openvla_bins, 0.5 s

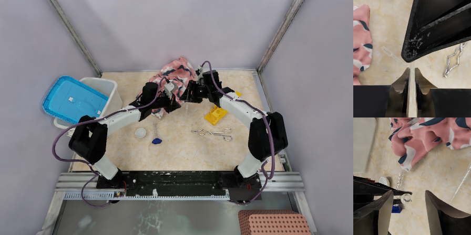R 44 -100 839, -66 -14 73, 73 8 68, 44. L 11 -67 849, 85 -17 50, 48 65 -59, 6. Camera 859, -3 -48 -87

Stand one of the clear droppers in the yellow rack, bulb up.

128 128 128 128 128 128 126 129 127 128 129 130 129 0
